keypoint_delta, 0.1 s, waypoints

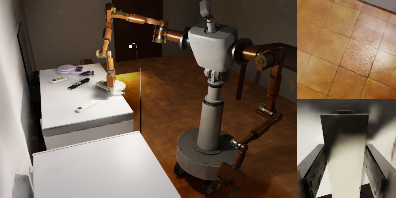R -267 812 1717, 0 100 0, -1 0 100, 28. L 447 1165 1090, -36 87 -33, -69 -1 73, 84. Base. Head -53 46. Camera 850, 0 45 89, 100 0 0

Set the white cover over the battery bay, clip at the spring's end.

R490470529493500514507500490 L500500500 B500500500 E502500
